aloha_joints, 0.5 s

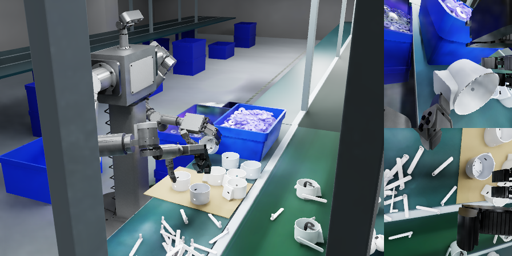R joints -68 50 -109 89 112 -65 92, 453 -367 185, 1 -8 -100, -70 -72 5, 112, tips -59 -33 151, -96 -160 147, -72 -180 144, -6 -90 64. L joints -52 -107 -62 100 -17 25 -97, 357 142 116, 16 37 -92, 93 25 26, 80, tips -57 69 138, -82 171 130, -49 175 130, -11 105 33. Camera 939 -1681 887, -32 88 -34, 94 34 0
[-0.910, -1.865, -1.079, 1.742, -0.295, 0.440, -1.700, 0.62, -0.057, 0.069, 0.138, -0.082, 0.171, 0.130, -0.049, 0.175, 0.130, -0.011, 0.105, 0.033, -1.194, 0.870, -1.895, 1.549, 1.950, -1.137, 1.598, 0.90, -0.059, -0.033, 0.151, -0.096, -0.160, 0.147, -0.072, -0.180, 0.144, -0.006, -0.090, 0.064]

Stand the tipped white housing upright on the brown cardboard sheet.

[-0.928, -1.789, -1.038, 1.838, -0.571, 0.315, -2.014, 0.21, -0.057, 0.069, 0.137, -0.082, 0.172, 0.130, -0.049, 0.175, 0.130, -0.011, 0.105, 0.032, -1.204, 0.872, -1.900, 1.564, 1.945, -1.126, 1.601, 0.93, -0.059, -0.033, 0.151, -0.096, -0.160, 0.147, -0.072, -0.180, 0.144, -0.006, -0.090, 0.064]
